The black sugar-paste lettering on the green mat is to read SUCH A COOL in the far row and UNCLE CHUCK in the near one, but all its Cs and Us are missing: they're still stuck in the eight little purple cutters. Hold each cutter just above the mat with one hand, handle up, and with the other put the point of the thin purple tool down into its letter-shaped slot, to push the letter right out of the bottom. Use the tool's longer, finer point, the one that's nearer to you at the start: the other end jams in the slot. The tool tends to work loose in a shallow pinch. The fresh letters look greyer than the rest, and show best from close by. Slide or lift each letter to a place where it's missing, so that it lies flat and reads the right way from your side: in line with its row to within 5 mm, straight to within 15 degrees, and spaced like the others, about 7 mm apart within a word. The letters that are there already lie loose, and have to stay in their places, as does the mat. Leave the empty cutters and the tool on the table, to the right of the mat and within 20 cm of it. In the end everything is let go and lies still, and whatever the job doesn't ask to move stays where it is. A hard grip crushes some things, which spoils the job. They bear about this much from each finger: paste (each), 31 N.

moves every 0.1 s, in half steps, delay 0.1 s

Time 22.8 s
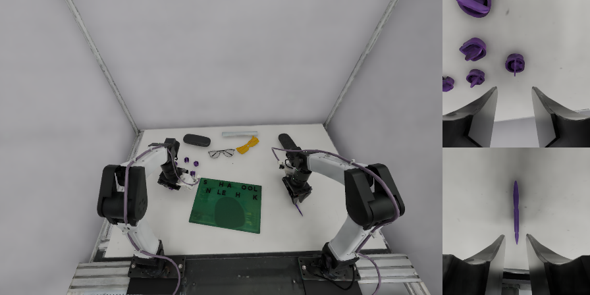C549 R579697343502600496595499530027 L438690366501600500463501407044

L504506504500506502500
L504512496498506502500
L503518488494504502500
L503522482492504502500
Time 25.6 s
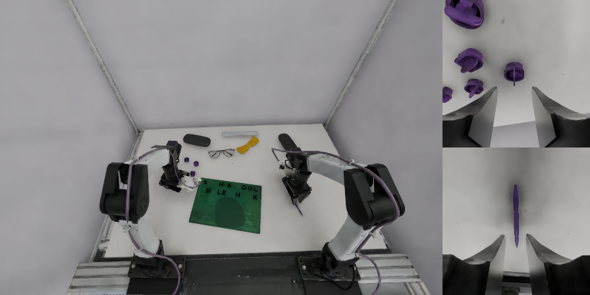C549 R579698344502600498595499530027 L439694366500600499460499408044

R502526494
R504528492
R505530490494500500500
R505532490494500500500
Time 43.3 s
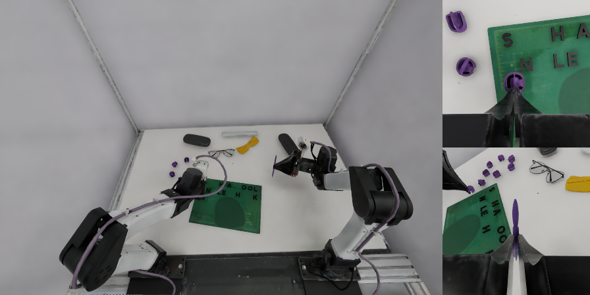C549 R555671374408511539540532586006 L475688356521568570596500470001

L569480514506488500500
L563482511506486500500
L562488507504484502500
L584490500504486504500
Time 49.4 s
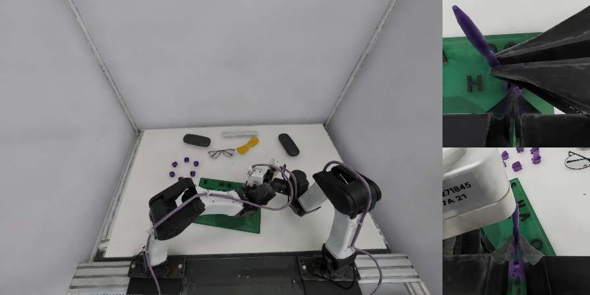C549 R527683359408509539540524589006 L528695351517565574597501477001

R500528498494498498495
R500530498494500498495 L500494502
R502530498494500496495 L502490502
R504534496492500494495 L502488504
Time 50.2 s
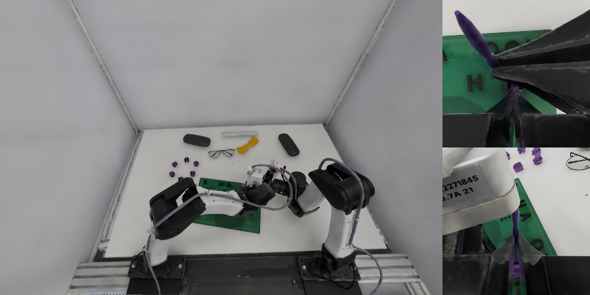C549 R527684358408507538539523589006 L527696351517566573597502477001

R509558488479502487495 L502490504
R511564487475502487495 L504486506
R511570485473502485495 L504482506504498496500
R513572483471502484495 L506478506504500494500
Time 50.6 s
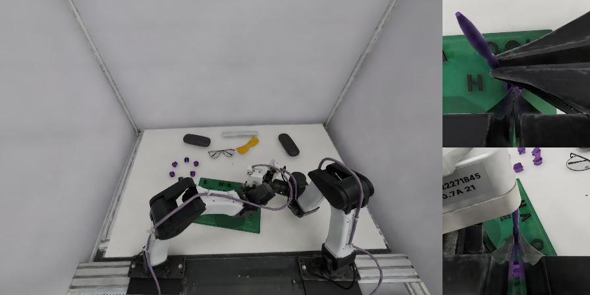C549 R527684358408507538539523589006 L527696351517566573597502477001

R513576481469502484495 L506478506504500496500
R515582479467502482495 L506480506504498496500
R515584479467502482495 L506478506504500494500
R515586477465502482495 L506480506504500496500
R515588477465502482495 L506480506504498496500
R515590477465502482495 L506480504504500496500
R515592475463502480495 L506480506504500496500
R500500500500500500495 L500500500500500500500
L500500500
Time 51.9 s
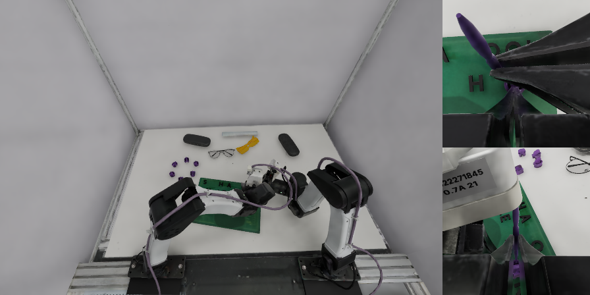C549 R527683358408506538538522590006 L527695351517566574597502476001

R502466504492500494495
R504460508494498494495 L500506500
R501464512 L498512498
R503474520500498496495 L498512498
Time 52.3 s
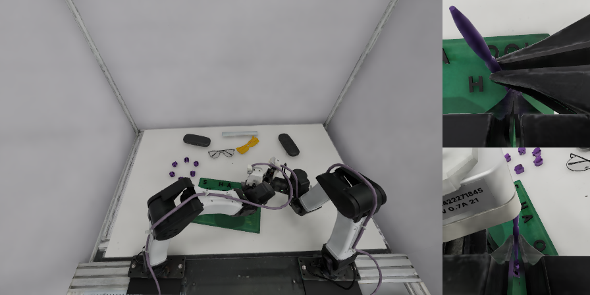C549 R527680358408510538540526588006 L528694352518565574597501476001

R503480528 L498510496
R504478532504498498495 L498506498
R506474534506498498495 L498504498
R505474528508496500495 L498504498500500502500
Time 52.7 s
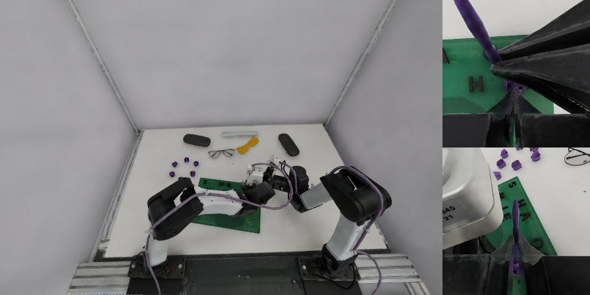C549 R527681360409514539541529587006 L528694352518565574597501476001

R501474520510496501495 L498498498
R499474516510496503495 L498492498500498500500
R497474514510496503495 L500492498
R497472514512496503495 L500492496
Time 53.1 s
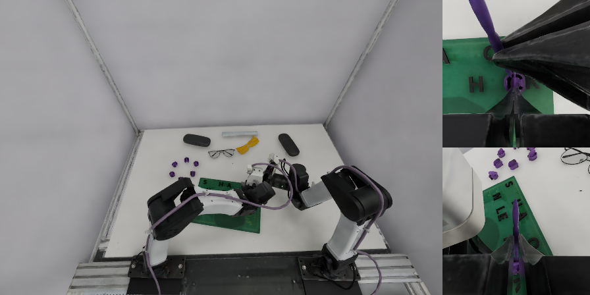C549 R528681361409515539541529586006 L528694352518565574597501477001

R497472514512496503495 L500494496
R499474514510496503495 L500496496
R500482508508498500495 L500496496
R500488504 L500496496
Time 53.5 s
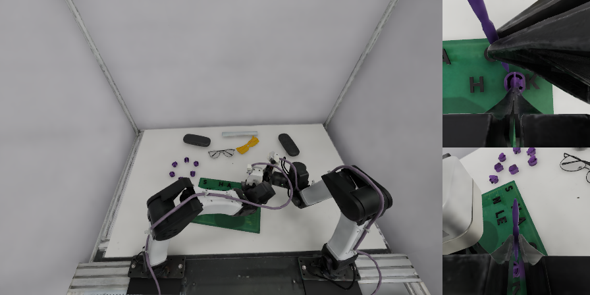C549 R528679363408513538540527588006 L528693352517564575597501477001

R500494498 L500496496
R500494498 L500498496
R500494500
hold
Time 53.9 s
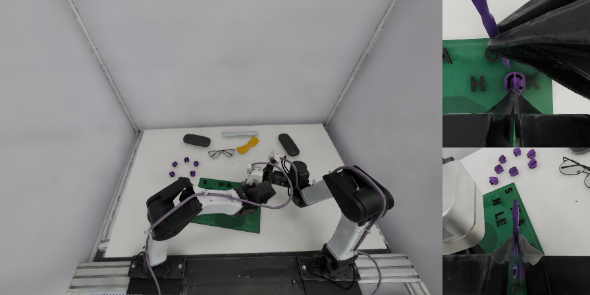C549 R528678363408512538540525588006 L527693352517565574597500478001

hold
hold
hold
hold
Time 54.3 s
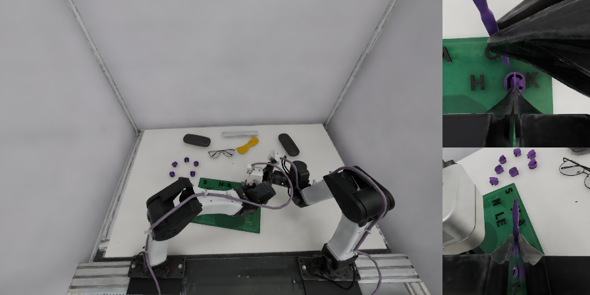C549 R528678363408512538540525588006 L527693351517565574597501477001

hold
R496506492504496502495 L500508502
R495510484508494504495 L500512504
R495510482508494504495 L500512504
R493520476506492502495 L500512504
R496528470504492502495 L500512504
R496532468504492502495 L500512504
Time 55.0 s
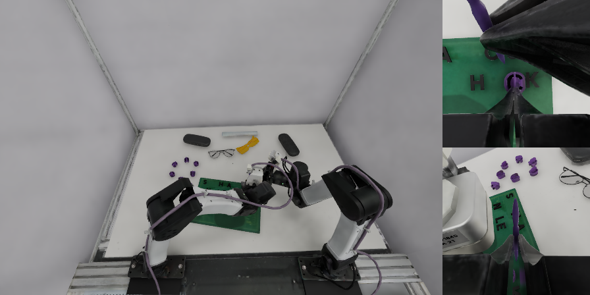C549 R527676363407508537538520590006 L528693351517565574597500477001

R496532470502494502495 L498514504
R495534474498494500495 L498514502
R497532478494496500495 L494516502
R499532480492496498495 L492518500
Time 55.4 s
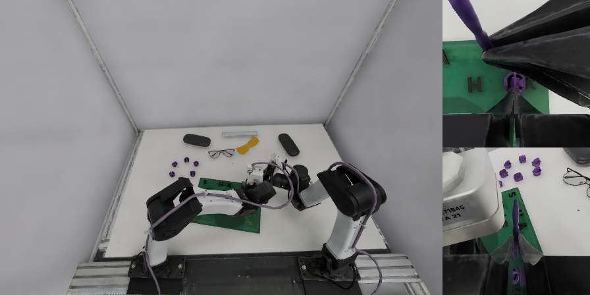C549 R527678361407506535536518592006 L529692352518564575597499477001

R499532480490498497495 L490518499
R499530480492498498495 L490518495498502506500
R499530482492498498495 L492514496
R499530482492498498495 L494508496
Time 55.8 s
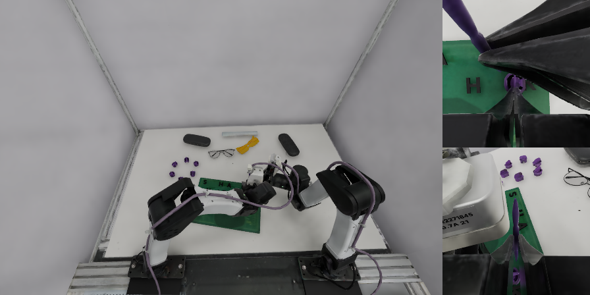C549 R527678361406505535535518592006 L529693352518564575597499477001

R499530482492498498495 L496506498
R499526484492498498495 L496504498
R501516490 L498504498
R500502496
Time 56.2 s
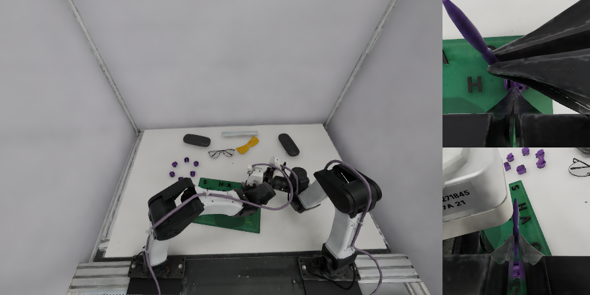C549 R527681359406508534535521592006 L528694352518564575597501477001

hold
R500506498498500500495
R500512498
R500512498496500500495
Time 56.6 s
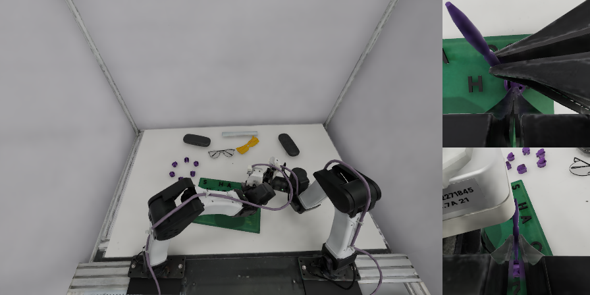C549 R527682359406508534535520592006 L528694352517564575597501477001

R500516498494500498495
R502518498492500498495
R502516498492500498495 L502496500
R502522498492500498495 L502496500
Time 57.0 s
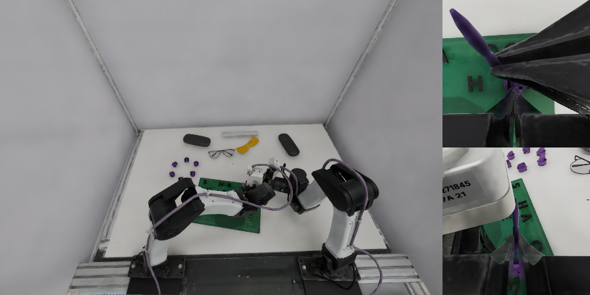C549 R527683359406508533534521592006 L528695351517565574597501476001

R502526498492502498495 L502494500
R502528498492502498495 L502494500
R502534500490502497495 L502492502
R504538500490502497495 L504490502
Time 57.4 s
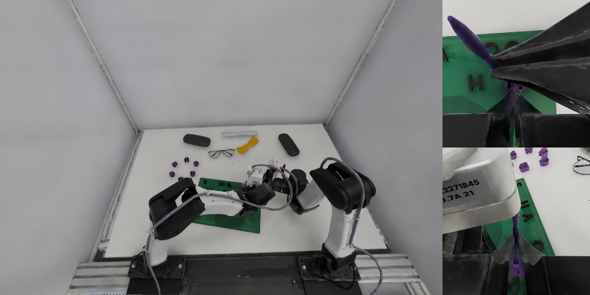C549 R526683358405507532533520592006 L527695351517566574597502476001

R506538502488504495495 L506490502
R506542500484506493495 L506488504
R508548498480506491495 L506488506504498496500
R510550499478506491495 L506488506
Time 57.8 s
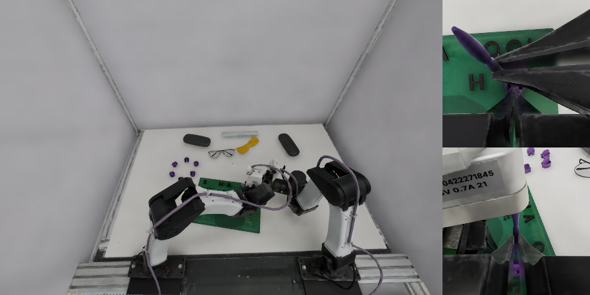C549 R526684358405505531531518593006 L527696351517566573597502476001

R510556497476506491495 L506488506
R512562495473506489495 L506488504
R512564495471508488495 L506488504
R512568493469508486495 L508484506504498494500
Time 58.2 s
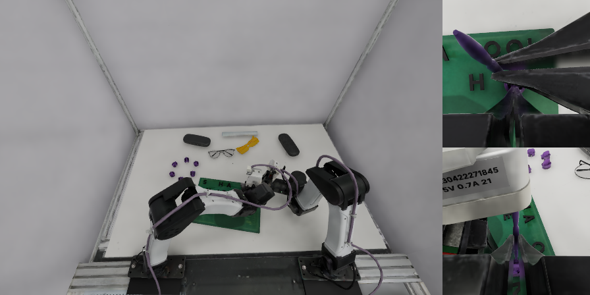C549 R526684358405504531531517594006 L527696351516566573597502476001

R515572489467508486495 L508480508506498494500
R515574489465508484495 L508478508506498494500
R517580487463508484495 L508478508506498494500
R517586485461508484495 L508478508506498494500
R517588485459508482495 L508478508506498494500
R517590483459508482495 L508478508506498494500
R519592483457508482495 L508478508506498494500
R519592483457508482495 L508478508506498494500
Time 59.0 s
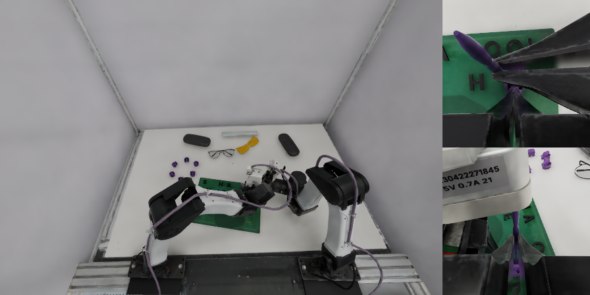C549 R526684358405504531531517594006 L527696351516566573597502476001

R519594483457508482495 L508480508504498494500
R517596481455508482495 L508480508504498494500
R517598479455508480495 L508480508504498494500
R500500500500500500495 L500500500500500500500
R500500500
hold
R502512500494502498495 L500504496
R502516500490502497495 L502508494
R502500500488502495495 L502508494
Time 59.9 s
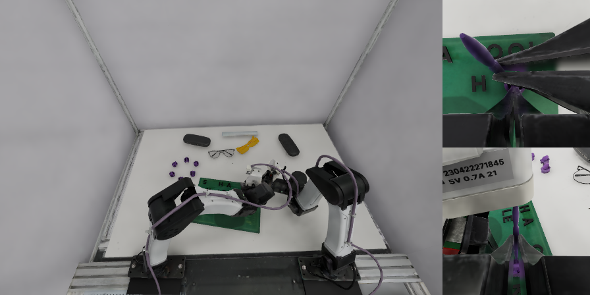C549 R526683358405502531531515594006 L526695352516565575597502478001

R502486500484504495495 L502508496
R502486500484504495495 L502508496
R504480506482504495495 L500510494
R505486512482504493495 L493522490494502508500
R505486516484504493495 L485532487491502512500
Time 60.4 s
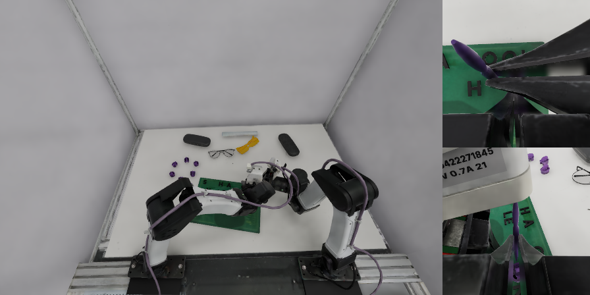C549 R526680358405505532532518593006 L529692353519562576597498478001

R503484516488504495495 L485532487491502512500
R503484522492502498495 L487528487491502512500
R505484526 L487524487491502512500
R506484532496504500495 L487520487491502510500
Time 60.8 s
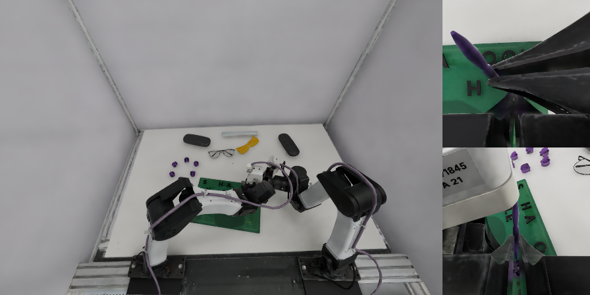C549 R526680358406510531533523592006 L529692353519562576597498477001

R510484537496506498495 L491516487492502508500
R512486539496508498495 L491514487492502508500
R512484537498508498495 L491514487492500508500
R510484531502508500495 L491514487494500508500
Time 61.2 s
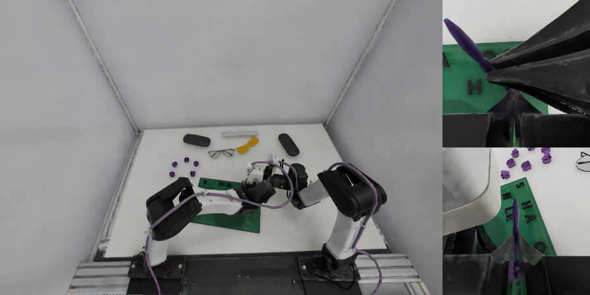C549 R526681359405511530532526591006 L529691353519563576597498477001

R510482529504508500495 L489516489494500508500
R510482529504508500495 L489516489494502506500
R510482529504508500495 L491516489494502506500
R510482529504508500495 L491516489494502506500
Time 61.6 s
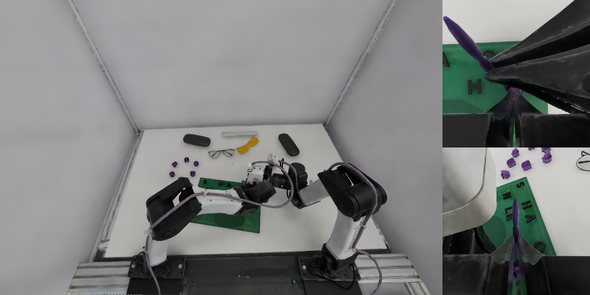C549 R526681359405511529531527591006 L529691353519563575597498477001

R510482529504508500495 L491516489494502506500
R511482527506508500495 L489516489494500506500
R509482524508508500495 L489516489494500508500
R503486514506506500495 L490514491496500506500
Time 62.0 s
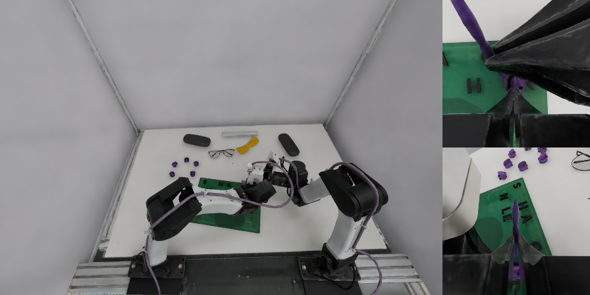C549 R528680363406512532534527590006 L528692352518564574597499477001

R490496491 L500506498
R487504483498494500495 L508500502
R489506483498492500495 L508500502
R491506483498494500495 L508500502
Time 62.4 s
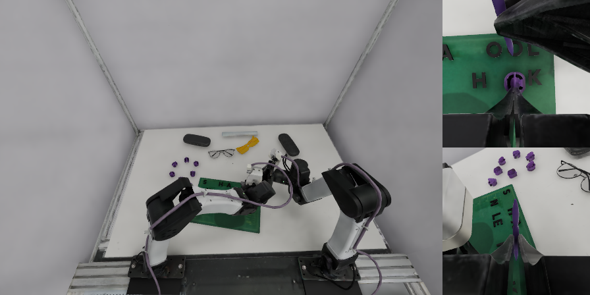C549 R529678365407511536537524589006 L527693351516567573597502477001

R495506488 L508498502
R499506490 L508500502
R498506492 L506500502
R500506492 L504502502
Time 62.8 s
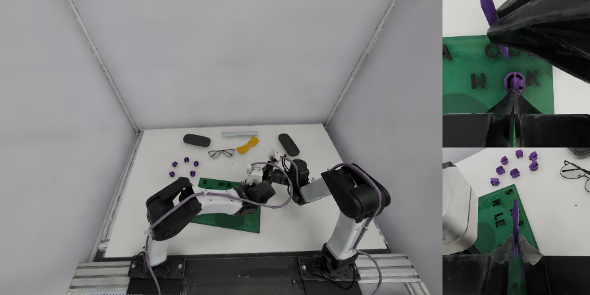C549 R528678364407511535537524590006 L527693351517566573597501477001

R500506494
R500506494
R500506494 L498502498
R500506494 L496502498
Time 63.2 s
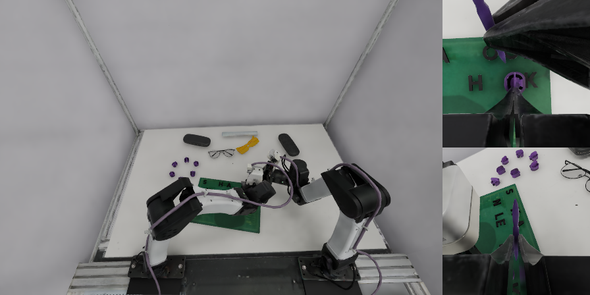C549 R528678364407511535536524590006 L528693352517565574597500477001

R500504496
L496502500
L496502500
L496502500
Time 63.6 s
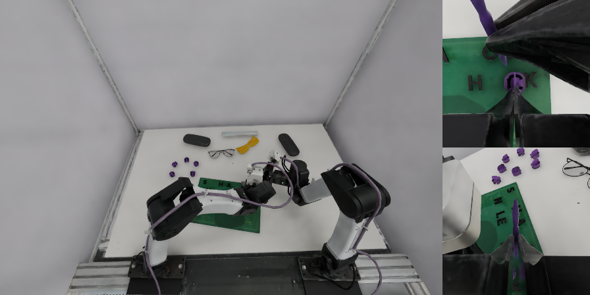C549 R528678363407511534536525590006 L528693351518565574597500477001

L496502500
L496502500
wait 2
R499504490502498502495 L494508502502500502500
R495504482506498502495 L492512504504500502500
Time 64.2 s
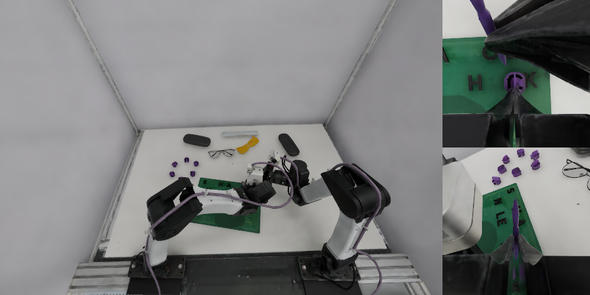C549 R528678364407511534536524590006 L528693351518565574597500477001

R495506482506498502495 L492512504
R493504484508498504495 L494508506
R495500490510500505495 L498502506
R497500488510500505495 L498500506
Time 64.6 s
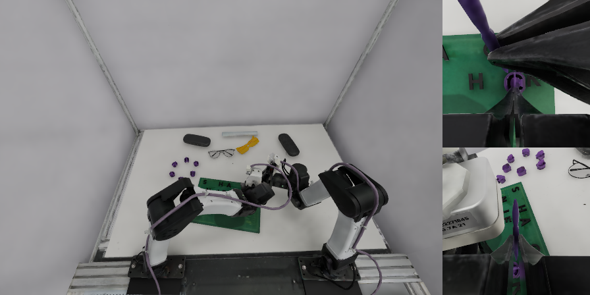C549 R527679360406509533534522592006 L527695351518565574597500477001

R497498490508502504495 L496500506
R498500498504502502495 L496500506
R500508502 L496500506
R502510504 L496500506
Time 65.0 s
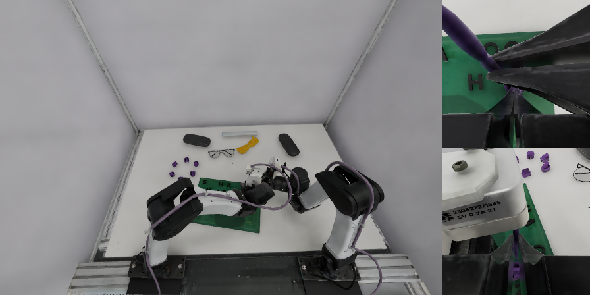C549 R526679358405506531532518593006 L527695351518565574597500477001

R502510504 L496500506
R502506504 L496500504
R502502506 L496500504
R502504506
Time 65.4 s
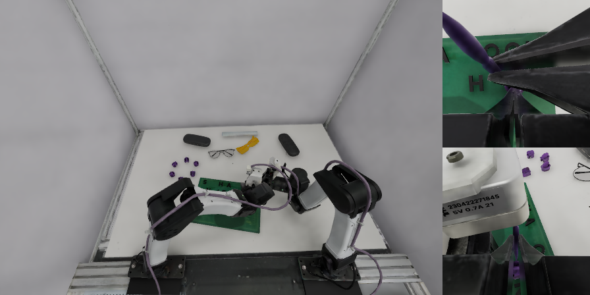C549 R526680358405506531532518593006 L527695352518564574597501477001

R502504504
R502504504
R502500504
R502500504
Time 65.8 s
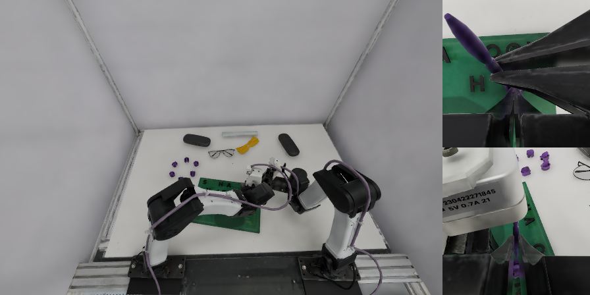C549 R526681358405506532532519593006 L527695352517564575597501477001

hold
L502500500
hold
hold
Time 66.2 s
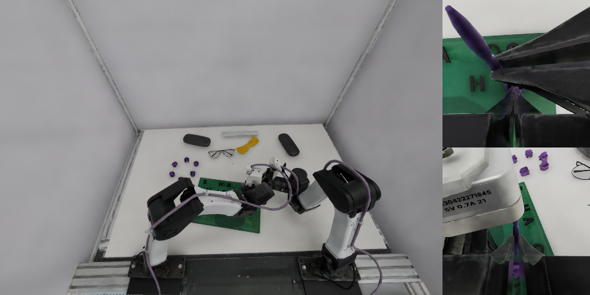C549 R526681358406506532533519592006 L527695352517564575597501477001

hold
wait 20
L502498500
L504498500
hold
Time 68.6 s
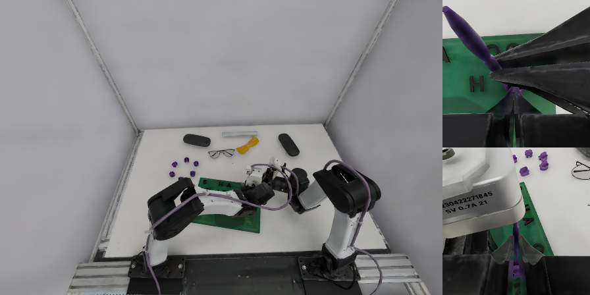C549 R526681358406506532533519592006 L527695352517564575597501477001

hold
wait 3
R500506500496500500495
R500512500
R500516500494500498495
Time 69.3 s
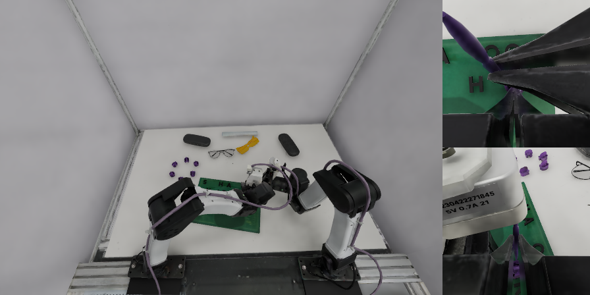C549 R526681358406506532533520592006 L527694352517564575597501477001

R500518498494500498495
R500514500494500498495
R500514500
R502518500
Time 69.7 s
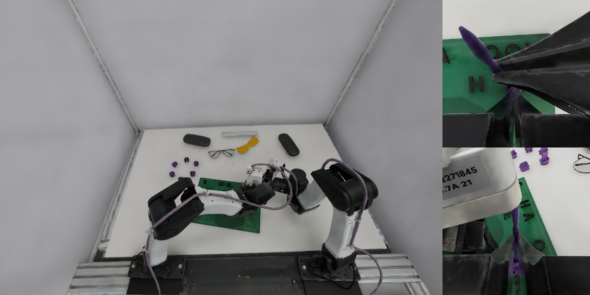C549 R526683358406508532533522592006 L527694352517564575597501477001

R500520500
R500520500
R500518502
R502518500498502500495
